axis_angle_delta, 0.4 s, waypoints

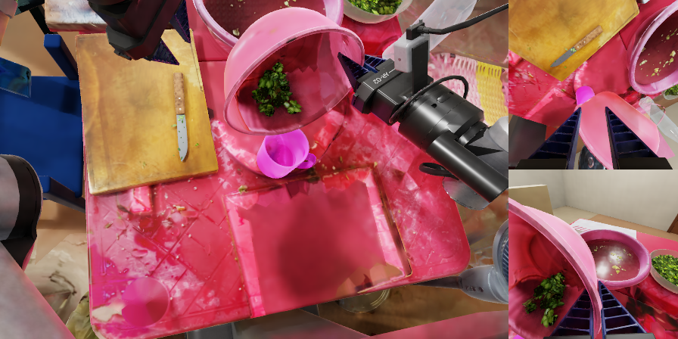R 471 -107 245, 86 41 -31, 45 -89 9, 10. L 470 172 274, 7 -34 -94, 81 -53 25, 36. Camera 166 188 705, 24 -22 -95, -15 -97 18

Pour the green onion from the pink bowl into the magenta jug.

right position: -1.4 -0.6 0.9; rotation: -0.10 -0.98 -0.17 5.0; gripper: 0.0
left position: 0.0 0.0 0.0; gripper: 3.6
